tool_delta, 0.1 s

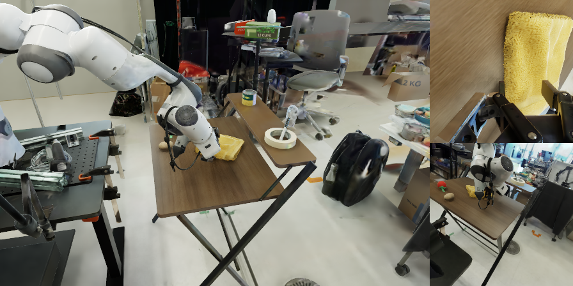R 2 639 977, 26 76 59, 28 -65 71, 55. Camera 670, 0 52 85, 100 0 0

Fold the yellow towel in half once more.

R504496509501503499501
